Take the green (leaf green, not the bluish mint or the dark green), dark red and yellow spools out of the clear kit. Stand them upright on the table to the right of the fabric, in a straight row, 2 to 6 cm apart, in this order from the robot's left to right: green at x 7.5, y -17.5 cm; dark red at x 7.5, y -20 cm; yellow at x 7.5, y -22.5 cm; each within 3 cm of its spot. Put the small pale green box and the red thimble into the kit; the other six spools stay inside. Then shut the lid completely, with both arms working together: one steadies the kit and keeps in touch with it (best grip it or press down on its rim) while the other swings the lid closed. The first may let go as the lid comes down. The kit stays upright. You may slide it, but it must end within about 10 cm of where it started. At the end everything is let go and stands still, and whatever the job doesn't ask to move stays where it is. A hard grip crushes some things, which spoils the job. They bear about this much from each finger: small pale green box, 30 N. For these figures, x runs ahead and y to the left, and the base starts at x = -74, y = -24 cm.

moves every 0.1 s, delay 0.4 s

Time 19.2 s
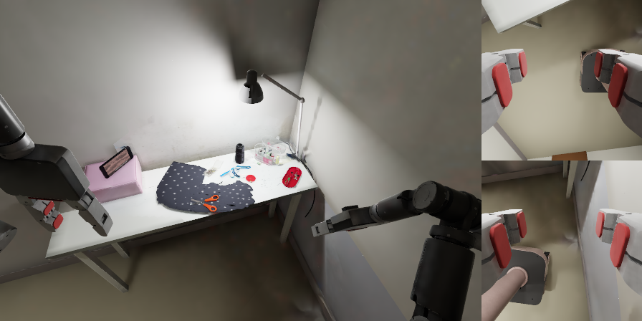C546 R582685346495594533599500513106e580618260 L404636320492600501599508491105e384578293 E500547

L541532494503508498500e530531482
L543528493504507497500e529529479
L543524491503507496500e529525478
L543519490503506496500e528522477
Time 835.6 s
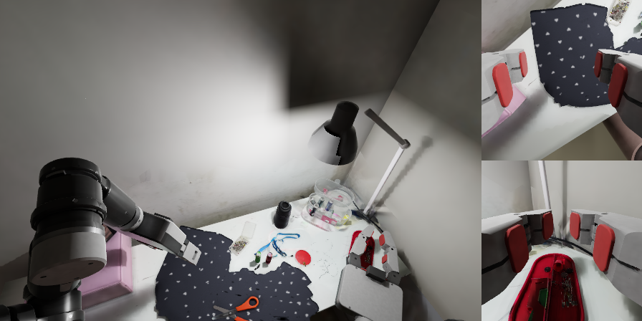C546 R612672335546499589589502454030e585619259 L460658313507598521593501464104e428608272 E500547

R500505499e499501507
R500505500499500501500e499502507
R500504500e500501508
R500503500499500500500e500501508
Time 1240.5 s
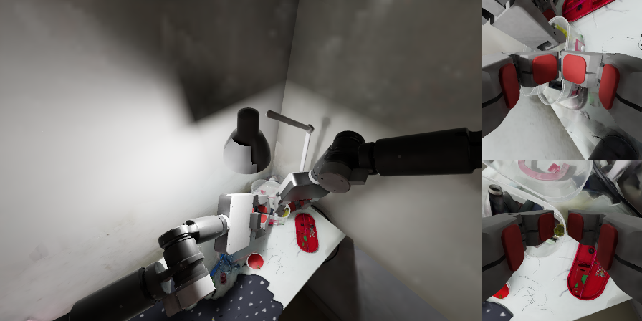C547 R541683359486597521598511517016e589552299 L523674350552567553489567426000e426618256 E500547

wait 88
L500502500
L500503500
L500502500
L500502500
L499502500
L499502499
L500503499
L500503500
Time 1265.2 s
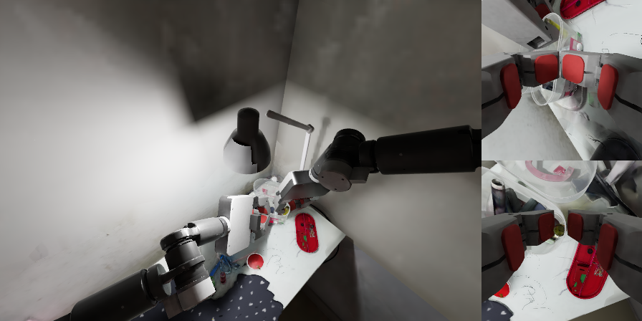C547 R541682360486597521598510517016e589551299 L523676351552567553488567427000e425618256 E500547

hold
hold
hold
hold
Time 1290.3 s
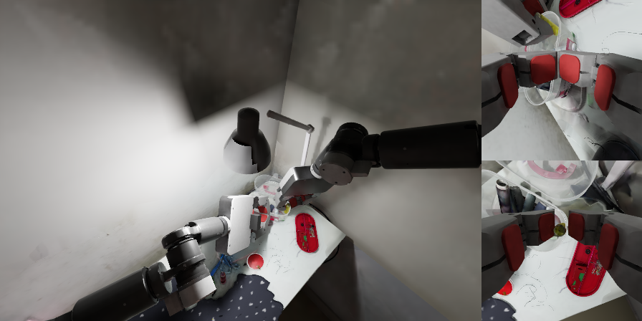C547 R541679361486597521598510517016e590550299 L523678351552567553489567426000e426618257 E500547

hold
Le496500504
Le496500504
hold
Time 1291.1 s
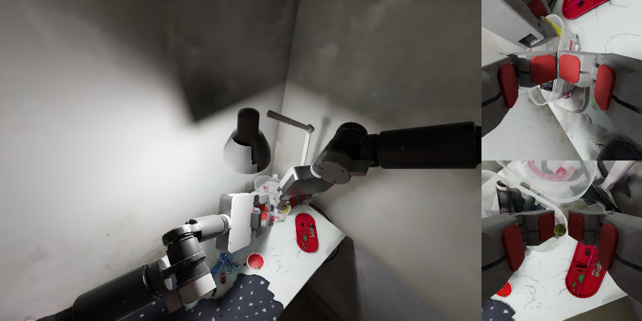C547 R541679362486597521598511517016e590550299 L524676352552567553489567426000e425617258 E500547

L500501502
L500501502
hold
R500500499 L500501501
R500501500 L500502501
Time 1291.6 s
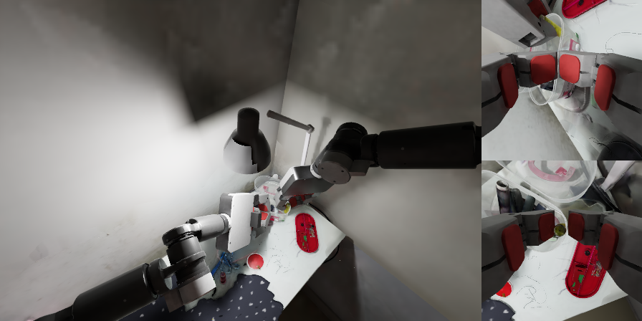C547 R541679362486597521598511517016e590550299 L524677352552567553488567426000e425617259 E500547

L500502501
L500502500
R500500500 L500502500
R501500500 L500502500
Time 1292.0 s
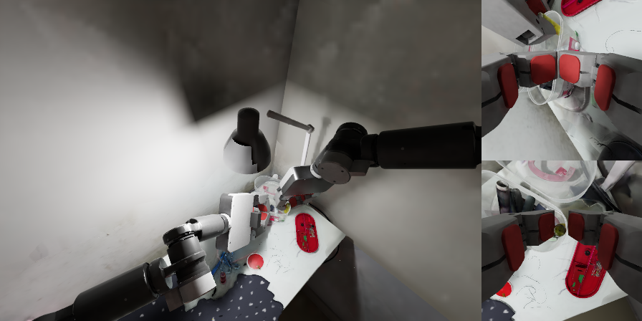C547 R541679362486597521598511517016e590550299 L523677353552567553488567426000e425617259 E500547

hold
R501500500e496496499
R502500500e497496499
R502499501
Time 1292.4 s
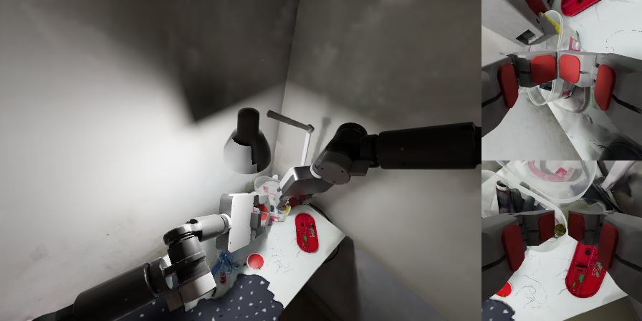C547 R541680362486597521598511517016e589550299 L524678353552567553488567426000e425617259 E500547

hold
hold
hold
hold
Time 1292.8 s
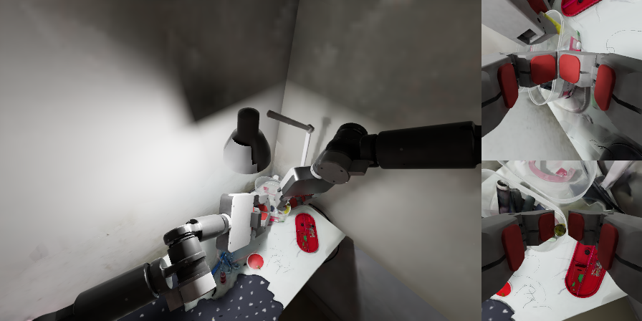C547 R541680361486597521598511517016e589550298 L524678353552567553488567427000e425617259 E500547

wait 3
L500499501
L501498501
L501499502
L500499502
L500499502
L501500502
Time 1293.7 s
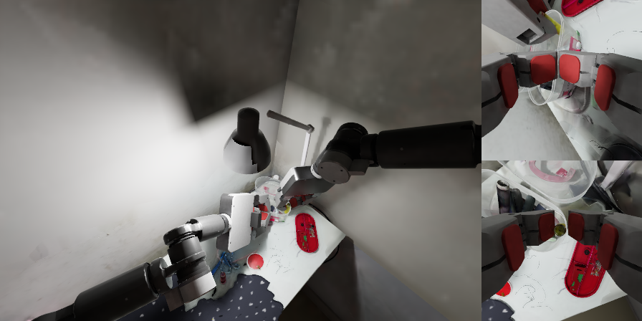C547 R542680361486597521598511517016e589550298 L524678353552567553489567426000e425617259 E500547

L500500502
L500500502
L500501501
L500502500
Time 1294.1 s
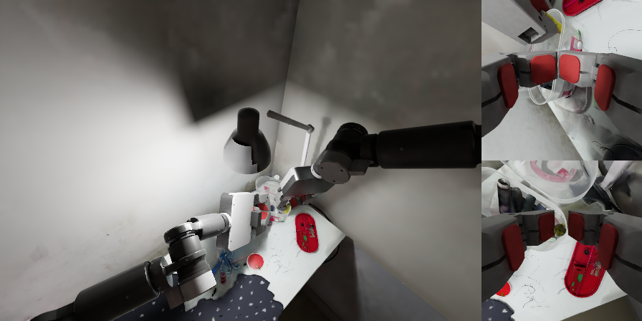C547 R542680361486597521598510517016e589550298 L524678354552567553489567426000e425616260 E500547

L500502500
L500502500
L500503500
L500502500
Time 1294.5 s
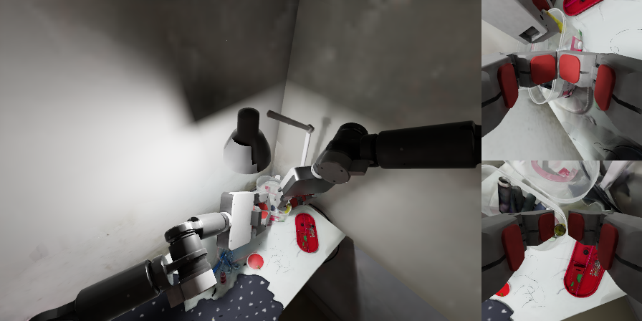C547 R542680362486597521598510517016e589550298 L524678355552567553489567427000e426616260 E500547

L500502500
L499501501
hold
hold
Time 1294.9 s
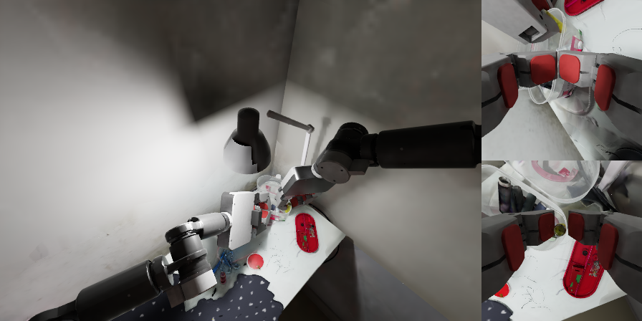C547 R542680362486597521598510517016e589550298 L524678355553566553488568427000e426616260 E500547

hold
R501500500
hold
R501500500
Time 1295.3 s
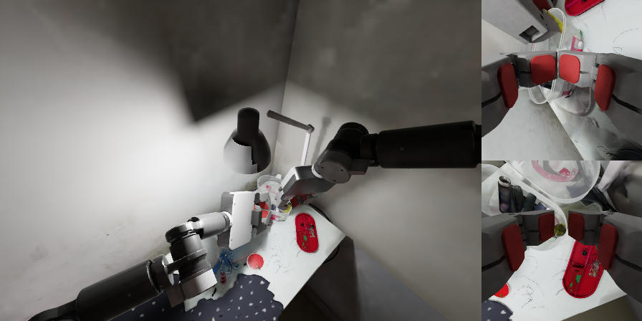C547 R543680362486597521598510517016e589550298 L525678355553566553489568427000e426616260 E500547

R501499500
R502498500
R502498500
R501498501
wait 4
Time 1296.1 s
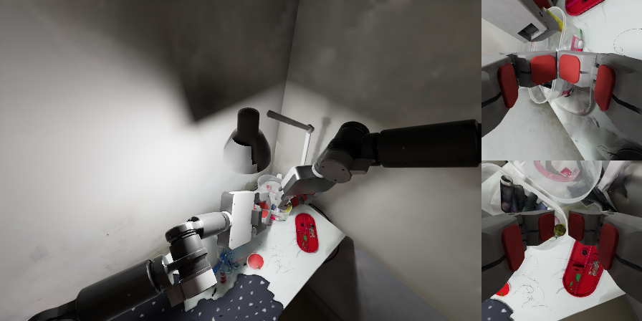C547 R542679362486597521598510517016e589549298 L525678355553566553489568427000e426616260 E500547

hold
L500501500
hold
L500501500
L500502499
L500502499
R500500499 L500502500
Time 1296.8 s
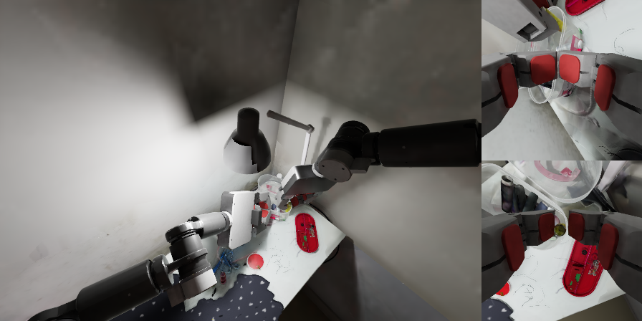C547 R543679362486597521598510517016e589549298 L525678356553566553489568427000e426616261 E500547

R501499500
hold
R501500500
hold
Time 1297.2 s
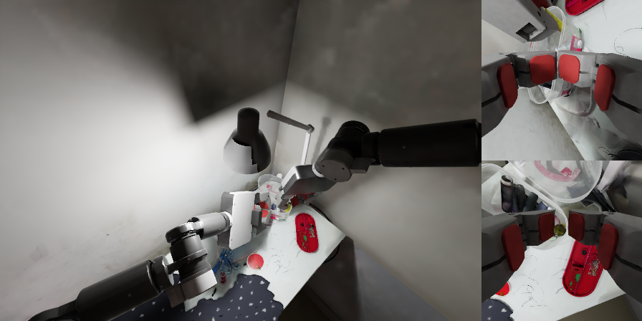C547 R543679362486597521598510517016e589549298 L525678356553566554489568428000e426616260 E500547

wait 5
L500502500
L500503500
L500502500
L499502499
L499502499
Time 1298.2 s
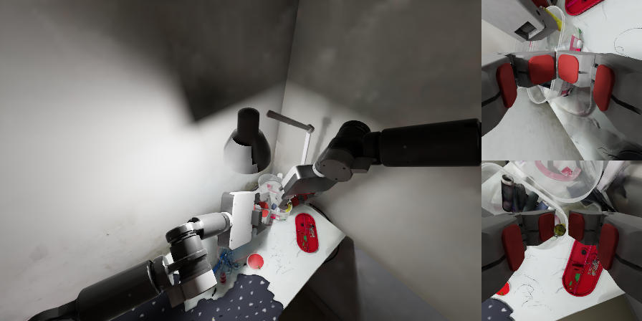C547 R543678362486597521598510517016e590549298 L525678356553566554488568428000e426616260 E500547

L500503500
L500503500
hold
hold
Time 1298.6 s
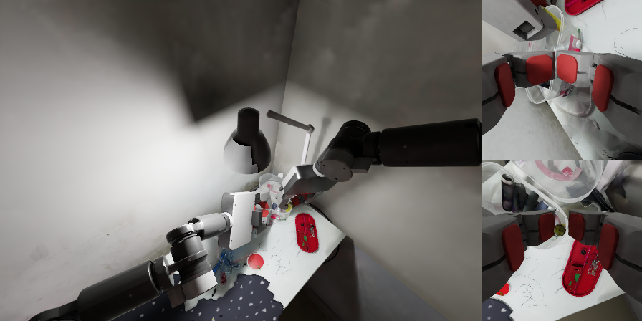C547 R543678362486597521598510517016e590549298 L525679356553566554488568428000e426616260 E500547

hold
hold
hold
hold
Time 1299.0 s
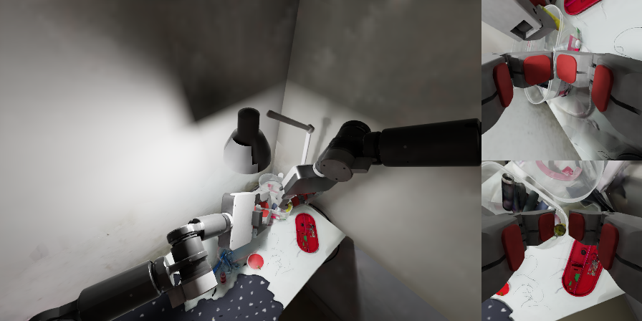C547 R543678362486597521598510517016e590549298 L525679356553566554488568428000e426616260 E500547

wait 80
L499498500
L499496499
L500495500
L500494500
L500493500
L500494500
L500494500
L501493500
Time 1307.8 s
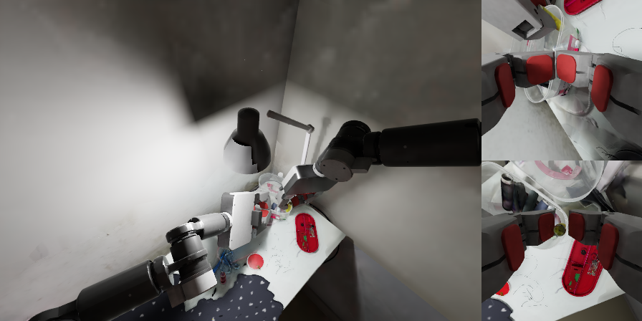C547 R543678362486597521598510517016e590549298 L524679355552566553489567427000e426616260 E500547

L501493500
L500494500
L500494500
L501494501
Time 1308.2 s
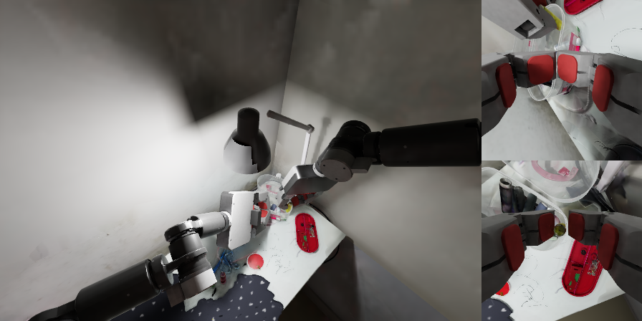C547 R543678362486597521598510517016e590549298 L524677355552567553489567426000e426616260 E500547

L501497501
hold
hold
hold
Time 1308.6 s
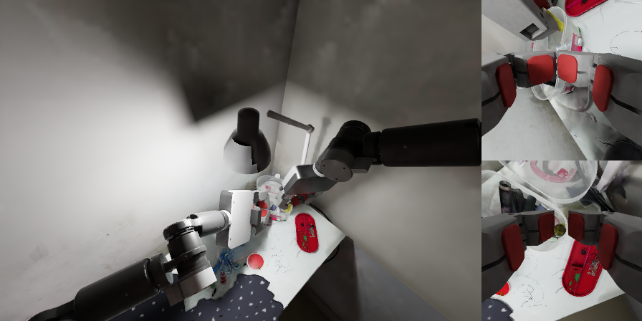C547 R543678362486597521598510517016e590549298 L523676354552567553489566426000e426616261 E500547

L500496500
L500493500
L500492500
L501492500
L501493500
L500493500
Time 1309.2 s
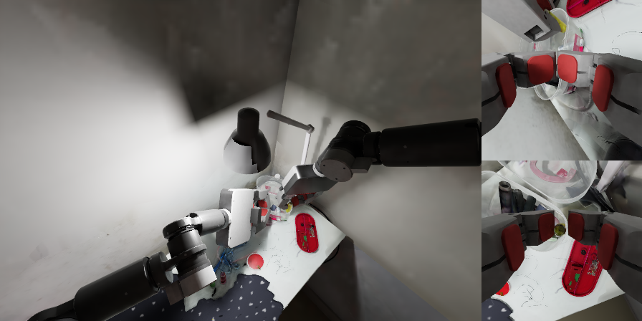C547 R543678362486597521598510517016e590549298 L523674354552567553489566426000e426616261 E500547

L500496500
hold
hold
hold
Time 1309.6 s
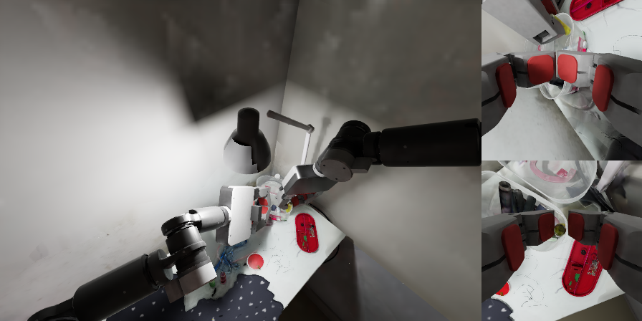C547 R543678362486597521598510517016e590549298 L523671354552567553489566426000e426615261 E500547

L500500500500500500514
L500500500500500500508
hold
L500500500500500500506
hold
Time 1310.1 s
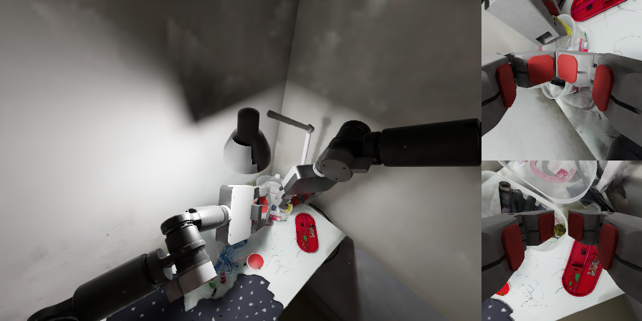C547 R543678362486597521598510517016e590549298 L523670354552567553489566426005e426615261 E500547

hold
hold
hold
hold
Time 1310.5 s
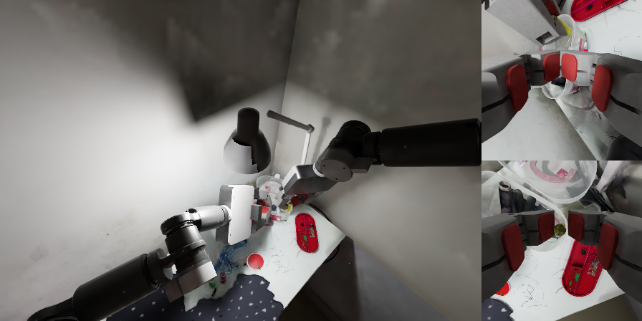C547 R543678362486597521598510517016e590549298 L524670354552567553489566426006e426615261 E500547

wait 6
L499498501499499498500
L499496502499498496500
L498495503498498495500
L498495504498498494500
L499496504498497494500
L498498504497497494500
L499498504497497493500e490503501
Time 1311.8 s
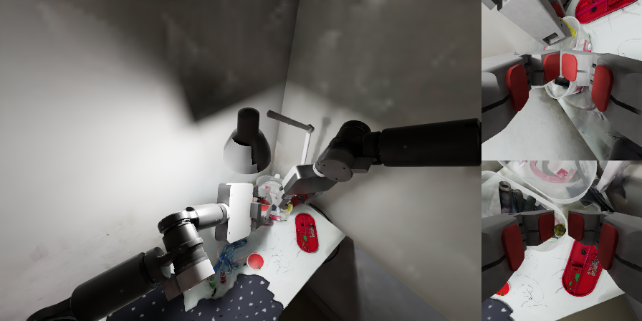C547 R543678362486597521598510517016e590549298 L523668355554566553492566425007e426615261 E500547

L499499504498496493500
L499499505498496493500
L500499504497497493500
L500500504497497493500
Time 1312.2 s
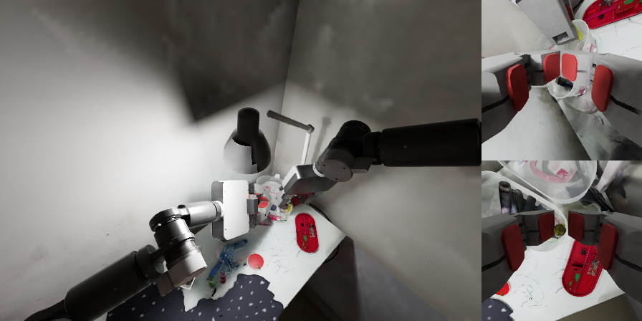C547 R543678362486597521598510517016e590549298 L523667357558562553502564423007e423617260 E500547

L500500504497497494500
L499500503498497496500e492501503
L500499503499497496500e491502503
L500501503499498496500
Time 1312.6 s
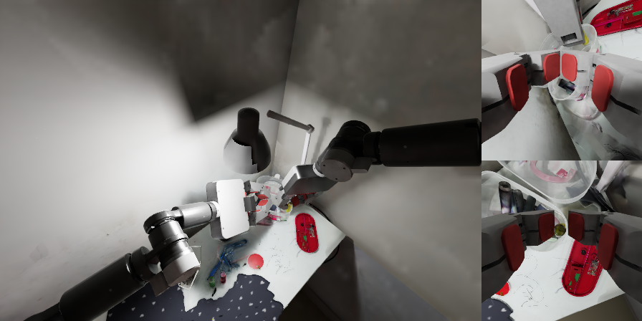C547 R543678362486597521598510517016e590549298 L523665359562557554512561421007e421618259 E500547

L500500503498498495500
L499500502499499497500
L500500501499499497500
L500500502498498497500
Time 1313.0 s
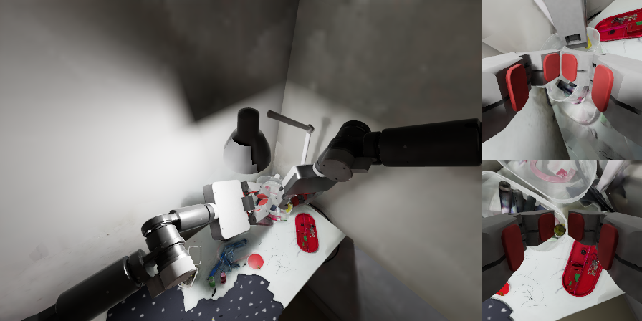C547 R543678362486597521598510517016e590549298 L524665360564554555521557420007e418619259 E500547

L500501502498498497500
L500500502499499496500
L500500502499499497500e494501502
L500500502499498498500
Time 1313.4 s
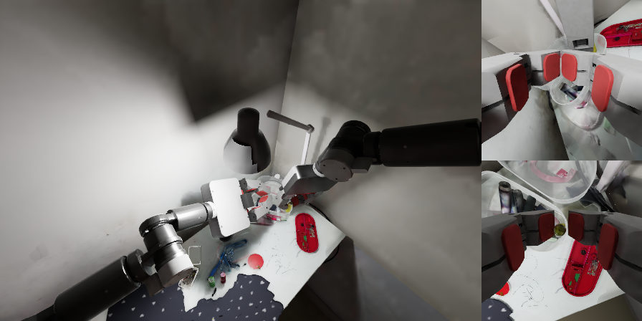C547 R543678362486597521598510517016e590549298 L524664362565551556525555420007e418620259 E500547

L500500502499498497500
L500500502499499496500
L500500502499499497500
L500500501499498498500
